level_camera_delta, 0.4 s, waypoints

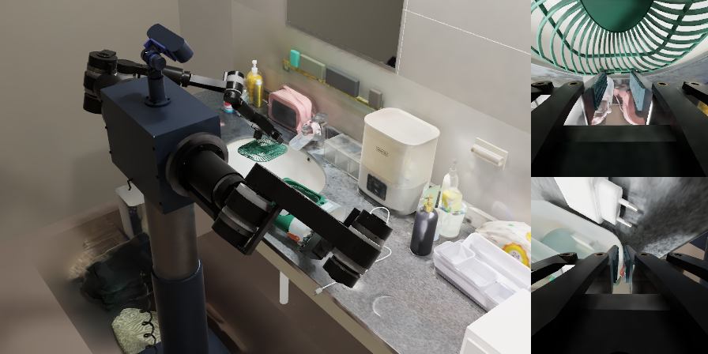R 120 1272 1488, -26 62 74, -63 47 -62, 7. L 42 1229 2063, 46 75 47, -71 0 70, 34. Camera 1310, 0 56 83, 100 0 0

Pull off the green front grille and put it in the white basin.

R498501499500499500493 L501610511499500500515
